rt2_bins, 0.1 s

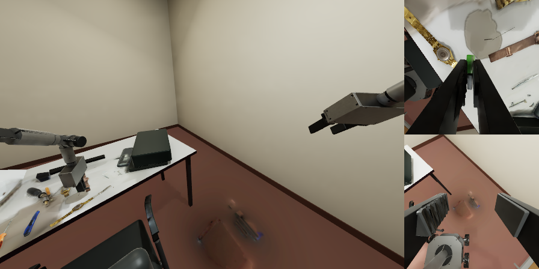R 545 -442 461, 65 3 -76, 0 -100 -4, 72. L 624 653 73, -3 10 -99, 93 36 0, 8. Base. Camera 121 0 648, 90 0 -44, 0 -100 0

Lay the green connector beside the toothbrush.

0 128 128 128 128 128 128 3 127 129 128 128 129 126 255 128 128 128
